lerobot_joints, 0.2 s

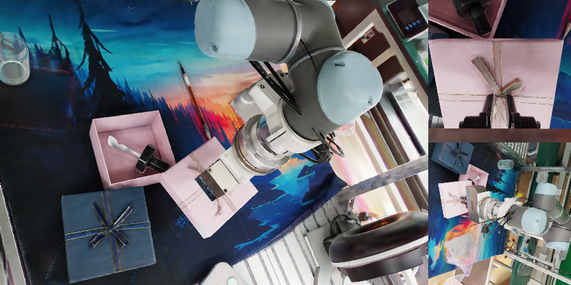R joints -11 -62 64 -91 -91 -208, 692 -35 143, -2 -2 -100, -32 95 -2, 14. Camera 798 -377 761, -24 50 -83, 38 84 39
{"j1.pos": -11.0, "j2.pos": -61.9, "j3.pos": 63.8, "j4.pos": -90.7, "j5.pos": -90.7, "j6.pos": -208.4, "grip.pos": 12}

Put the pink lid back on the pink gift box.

{"j1.pos": -17.8, "j2.pos": -72.0, "j3.pos": 76.5, "j4.pos": -92.1, "j5.pos": -93.3, "j6.pos": -198.9, "grip.pos": 0}
